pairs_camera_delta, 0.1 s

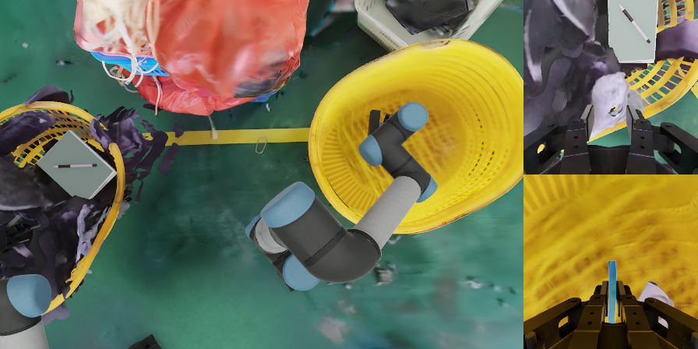R 396 -119 1367, 0 12 99, 12 -99 12, 9. L -562 135 996, 14 -5 99, 66 -74 -13, 35. Camera 1460, 0 -11 -99

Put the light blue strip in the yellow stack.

R: position x=+13 y=+12 z=+36 rotation rx=-0.1 ry=-0.1 rz=+0.1 grip=-9 | L: position x=+0 y=+0 z=+0 grip=-1
